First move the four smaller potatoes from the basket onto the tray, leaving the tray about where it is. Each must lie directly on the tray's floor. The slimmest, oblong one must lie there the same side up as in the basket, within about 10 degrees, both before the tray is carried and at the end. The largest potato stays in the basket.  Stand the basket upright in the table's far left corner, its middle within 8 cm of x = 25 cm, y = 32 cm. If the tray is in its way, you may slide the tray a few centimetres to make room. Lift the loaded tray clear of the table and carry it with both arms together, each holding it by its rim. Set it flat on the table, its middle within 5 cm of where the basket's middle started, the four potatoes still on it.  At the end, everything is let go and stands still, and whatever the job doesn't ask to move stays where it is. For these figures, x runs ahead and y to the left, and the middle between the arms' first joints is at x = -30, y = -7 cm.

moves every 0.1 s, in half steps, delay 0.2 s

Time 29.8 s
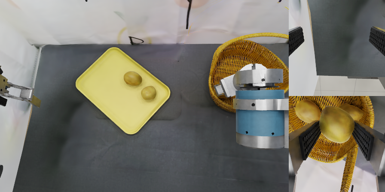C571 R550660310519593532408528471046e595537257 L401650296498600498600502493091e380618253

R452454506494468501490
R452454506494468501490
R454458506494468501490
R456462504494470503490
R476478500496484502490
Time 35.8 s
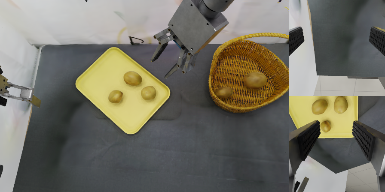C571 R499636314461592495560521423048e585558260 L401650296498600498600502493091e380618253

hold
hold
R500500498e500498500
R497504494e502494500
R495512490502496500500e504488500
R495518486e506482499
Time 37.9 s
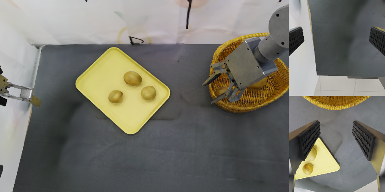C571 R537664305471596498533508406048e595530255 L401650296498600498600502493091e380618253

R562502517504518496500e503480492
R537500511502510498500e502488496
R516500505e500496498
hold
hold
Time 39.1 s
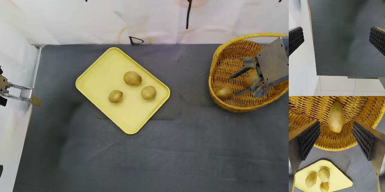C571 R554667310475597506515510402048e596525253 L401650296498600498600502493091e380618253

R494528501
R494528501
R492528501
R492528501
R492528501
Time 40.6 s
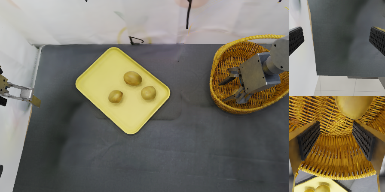C571 R549685313475596507513511401048e593540258 L401650296498600498600502493091e380618253

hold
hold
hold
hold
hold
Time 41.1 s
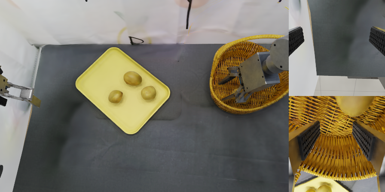C571 R549686313475596507513510401048e593540258 L401650296498600498600502493091e380618253

R504484500
R510466499
R512456501
R512456499
R518456496500508498500
R523456492498514498500
R527460488496520496536
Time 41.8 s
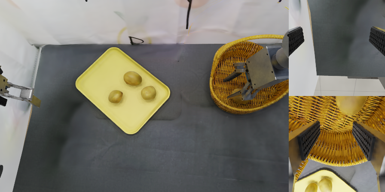C571 R552677312475597507512510401048e595533256 L401650296498600498600502493091e380618253

R533462485493528495536
R535466483493530495526
R535468483495532494508
R533470483495530494500
R529470485495526494500e500468482
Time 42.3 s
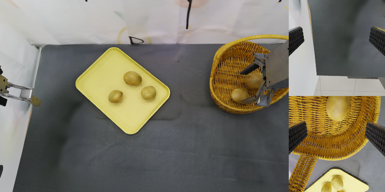C571 R560667308480598507488505401082e595521252 L401650296498600498600502493091e380618253

R517482492498514496500e507484489
R504494498
hold
hold
hold
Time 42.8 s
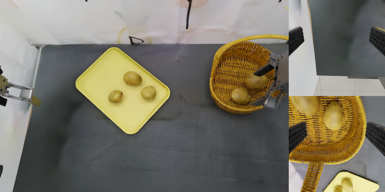C571 R565663305485599507473503404082e594516249 L401650296498600498600502493091e380618253

Re504502500
R500502500498506500500e504504502
R498504500496512500500e500506504
R496506500496516500500e498508504
R496508500494520501500e499510506
R496508498494524499500e499514508
R494510499492528499500e499514508
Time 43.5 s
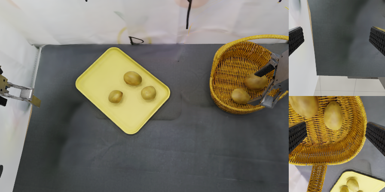C571 R564664305485599506463501407082e594517249 L401650296498600498600502493091e380618253

R494510501492530499500e499518510
R494512501492534499500e499518510
R494514501492536497500e499520510
R496514502492538497500e497522510
R496512502492540497500e497520510
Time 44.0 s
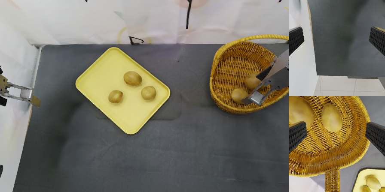C571 R563666306488599503437495422082e594521251 L401650296498600498600502493091e380618253

R498512502492542497500e497522510
R498514502493540495500e497522510
R500514502493540495500e497522510
R500512504493540495500e497522508
R502512504493540495500e499522508
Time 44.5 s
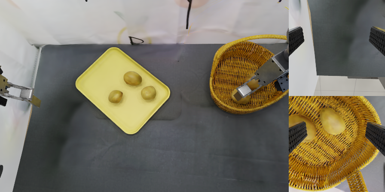C571 R563669306492600500412493453082e593526254 L401650296498600498600502493091e380618253

R502510502495538494500e499520508
R502510502497536494500e499516506
R502510504498532496500e499516506
R502508504498528496500e499516506
R502506504498524496500e498514504
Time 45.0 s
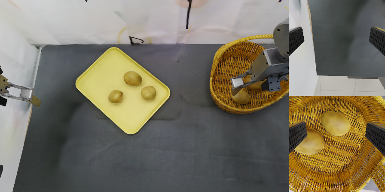C571 R563672307496600498401496489082e592531256 L401650296498600498600502493091e380618253

R502506502498518496500e498512504
R502504500498514498500e498508502
R502502500500508498500e500504500
Re500500500
hold
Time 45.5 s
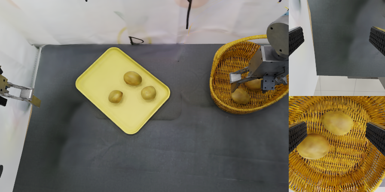C571 R563673308499600497400499507082e592534257 L401650296498600498600502493091e380618253

hold
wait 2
R500512500
R500524498
R498528496500502500500
R498528496
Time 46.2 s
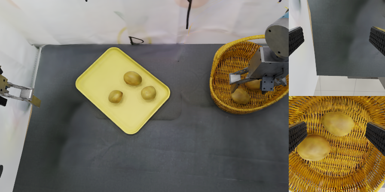C571 R563675308499600496400499507082e592535257 L401650296498600498600502493091e380618253

R500516498
R500518498e510518503
R500524498500502500500e510526505
R500516498
R500516500
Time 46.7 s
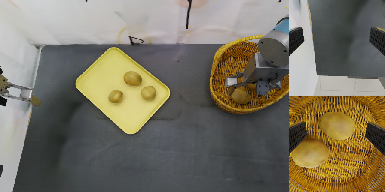C571 R563681307499600497400500508082e592539258 L401650296498600498600502493091e380618253

R500524500
R500530498
R498530498
R500528498
R500526498
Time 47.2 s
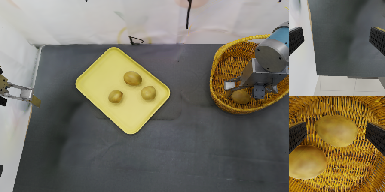C571 R563687307499600496400499509082e592544259 L401650296498600498600502493091e380618253

R500518500e510522503
R500510500e512516501
R498504500500500500460
R500502498500500500460
R500500500500500500460
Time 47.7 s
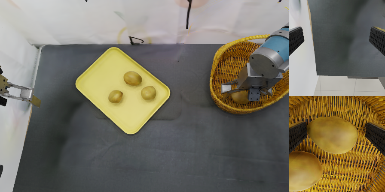C571 R561691307498600497400499509077e593549260 L401650296498600498600502493091e380618253

R500500502500500500460
R500500500500500500460
R500500500500500500460
R500478500
R500454500
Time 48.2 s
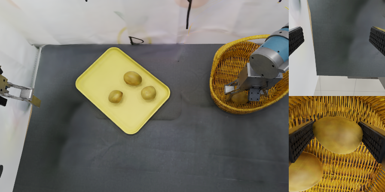C571 R562691307499600497400499509062e593548260 L401650296498600498600502493091e380618253

R498430496
R493416491504500500490
R490414475514494499490
R486418461522490498490
R492434455528488498490
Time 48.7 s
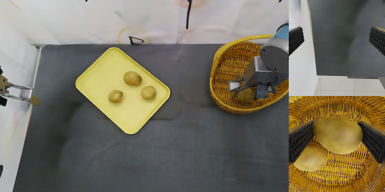C571 R561677304499600499400499508062e593535256 L401650296498600498600502493091e380618253

R498448454532486497490
R506460457528486496490e432406438
R511466463526486496490e387426432
R504482480516488499490
R501494490504490498490
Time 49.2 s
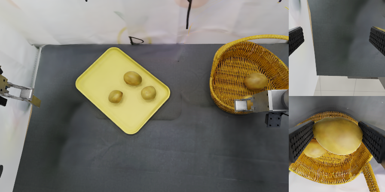C571 R560663292500597523400500501062e583507242 L401650296498600498600502493091e380618253

hold
hold
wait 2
R505510486496494496490e511506507
R513538449489480491490e522518520
R519568404479466488490e531536535
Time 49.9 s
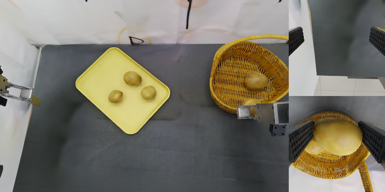C571 R561662290500596527400502495062e573503238 L401650296498600498600502493091e380618253

R522584365473448488490e542550546
R520586348471442491490e549560550
R512576346471438493490e548566548
R503560359476444498490e544564540
R498542388482456502490e537554529
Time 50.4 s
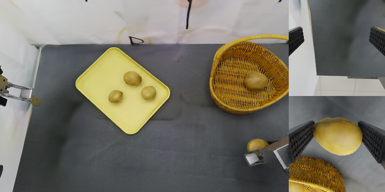C571 R566679260503600507412506454062e582513247 L401650296498600498600502493091e380618253

R498524432488472503490e524534518
R498508474496490502490e510512505
R500502496
hold
hold
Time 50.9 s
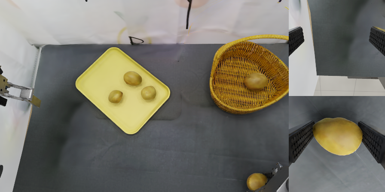C571 R566687240502600497428499431062e589524253 L401650296498600498600502493091e380618253

hold
R500510500
R500520500
R500516498
R498514498
R500516500e525528510
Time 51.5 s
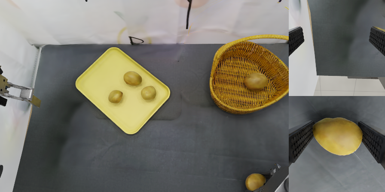C571 R566689240502600497428499430062e590526254 L401650296498600498600502493091e380618253

R500514500e527526508
R500510500
R500508500
R500504500500500500523
R500502500500500500524
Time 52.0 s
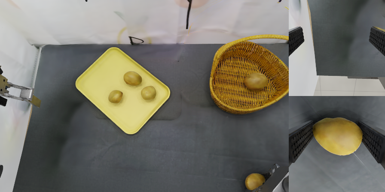C571 R566693240502600496428499431062e594531256 L401650296498600498600502493091e380618253

R500500500500500500522
R500500500500500500507
hold
hold
hold
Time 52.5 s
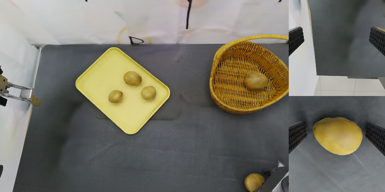C571 R566693240502600496428499431082e593532256 L401650296498600498600502493091e380618253

R500494502491500495500
R498488502483500489500
R495484509478502482500e468500499
R494484505474504478500e540546517
R495482492468508479500
R496486496468504479500
R494488497470504477500
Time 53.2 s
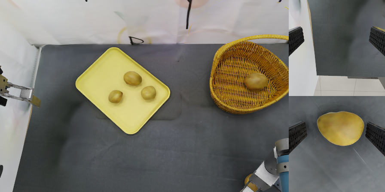C571 R566690242516597479429496430082e586534256 L401650296498600498600502493091e380618253

R496490496470502477500e479594516
R496492496468500479500e475608512
R498494496468500479500
R497496494472500478500
R496496496474500480500
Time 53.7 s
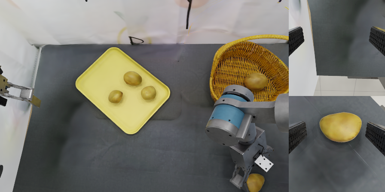C571 R566687243534582453427492432082e581555260 L401650296498600498600502493091e380618253

R496498496485500489500e473572488
R497500494e502532496
R500502496
hold
hold
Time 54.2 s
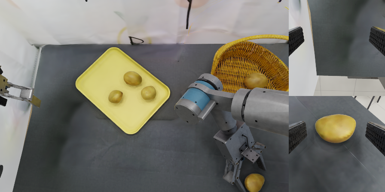C571 R564686242542570442426489433082e572572258 L401650296498600498600502493091e380618253

hold
R506504495494490505500
R511508491491480509500
R513510487491478509500
R513512487491480507500e516528497
R511512489494488505500e522532496
R509512489496494502500
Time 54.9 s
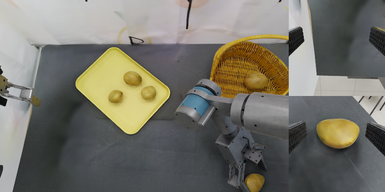C571 R567688241546569444436482425082e572573258 L401650296498600498600502493091e380618253

R507506491
R502504496
R500502500500500500460e514512499
R500500500500500500460e514512499
R502500498500500500460
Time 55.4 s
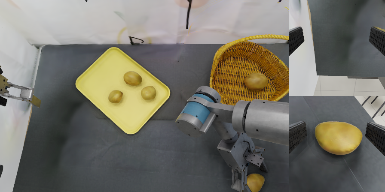C571 R568690239548569445440479423078e575578258 L401650296498600498600502493091e380618253

R500500500500500500460
R500500500500500500460
R500500500500500500460
R495478509
R490454519
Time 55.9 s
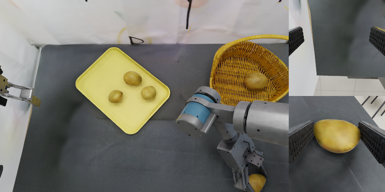C571 R568690239548568445440479423063e577578258 L401650296498600498600502493091e380618253

R496428518501496506490
R503410510501492512490
R510404505503488516490e577416511
R512404501504486520490e583418503
R508420501504488518490
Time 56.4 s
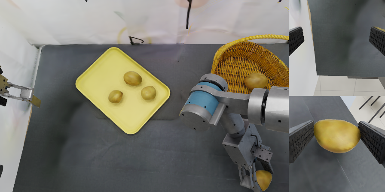C571 R568674241546571447445476420063e582566260 L401650296498600498600502493091e380618253

R502438502503490516490
R500468500503494508490
R500490502
hold
hold
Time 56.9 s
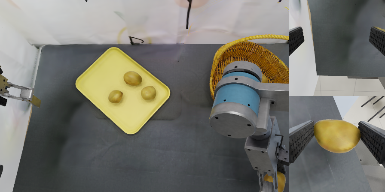C571 R569658241541578452455472415063e595551260 L401650296498600498600502493091e380618253

hold
R490504503498500504490e502504500
R466516505497498514490e498510500
R433530510496496526490e496520502
R399542517497494536490e492532503
R370548524496494547490e488542503
R346550530497492554490e486548501
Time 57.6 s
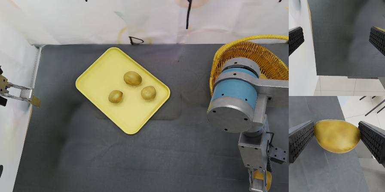C571 R559662242532582452462464415063e594554260 L401650296498600498600502493091e380618253

R331546541501492560490e486552499
R324540552506494564490e488556497
R323532564510496565490e486560495
R328524576516498563490e483562493
R341518587519500559490e481562490
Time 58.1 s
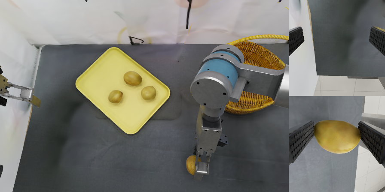C571 R517674254488588454492453412063e590568260 L401650296498600498600502493091e380618253

R360514595523502554490e479560488
R380512597524504548490e481556486
R404512597526506540490e481552486
R428514591523508532490e485546485
R449514581522510526490e487538485
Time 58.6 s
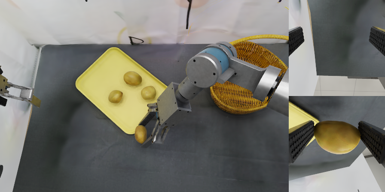C571 R479679278445579472513474404063e586583257 L401650296498600498600502493091e380618253

R464514567518508520490e491532489
R478512550513506513490e489524491
R488508527507504505490e495514494
R497504510e500504498
hold
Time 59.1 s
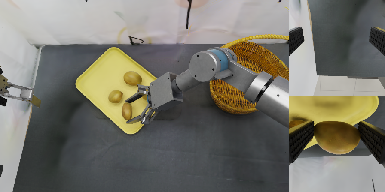C571 R469682296430571488510493401063e582591254 L401650296498600498600502493091e380618253

hold
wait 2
R502502502
R502504500
R500504500
R500504500502502498490
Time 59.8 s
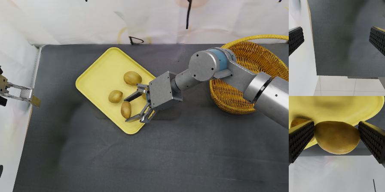C571 R469683297430570489510494401063e582592254 L401650296498600498600502493091e380618253

R500506500
R502506500
R502504502
R502504502
R500506500
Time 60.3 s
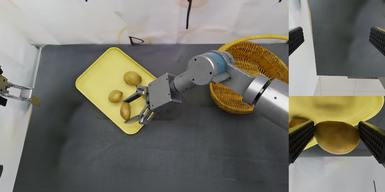C571 R468683297430571490509495401063e582592254 L401650296498600498600502493091e380618253

R500506500
R502506500500500498490
R502504500
R500504500
R500506502
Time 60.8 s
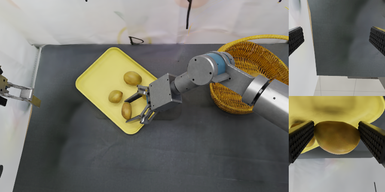C571 R469685297430571490509495401063e582592253 L401650296498600498600502493091e380618253

R502506500500502498490
R502504500
R502504500
R500504500
R500506500502500498490
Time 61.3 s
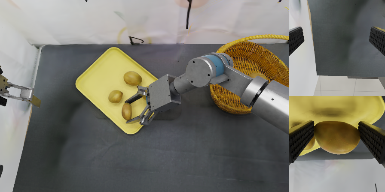C571 R469686297431572490508494400063e581592253 L401650296498600498600502493091e380618253

R500506502
R500504500e497512494
R502504500e499514494
R502506500
R502506500
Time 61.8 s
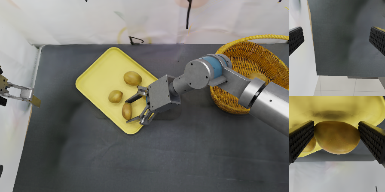C571 R468687297432573491508496400063e581593253 L401650296498600498600502493091e380618253

R500504500
R500504500
R500504500
R500506500
R500506500
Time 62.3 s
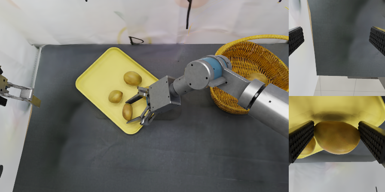C571 R469688297432573491508495400063e580594252 L401650296498600498600502493091e380618253

R500504500
R500504500
R500504500
R500504502
R500504502
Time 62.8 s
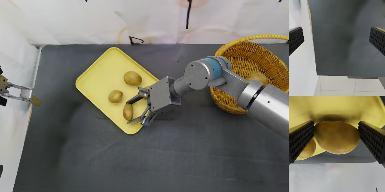C571 R469690297432573491508495400063e580595252 L401650296498600498600502493091e380618253

R500504500
R502504500
R502504500
R500504500
R500500500
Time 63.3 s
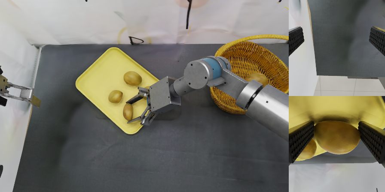C571 R469690297432573491508495400063e579595252 L401650296498600498600502493091e380618253

R500500500
hold
hold
R500500500500500500514
R500500500500500500514
R500500500500500500513
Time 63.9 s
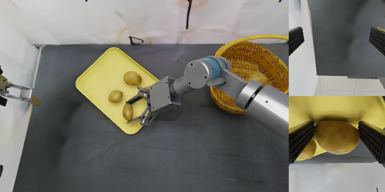C571 R469690297432572491508495400063e579595252 L401650296498600498600502493091e380618253

R500500500500500500505
hold
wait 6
R506494501
R512488503
R524476504
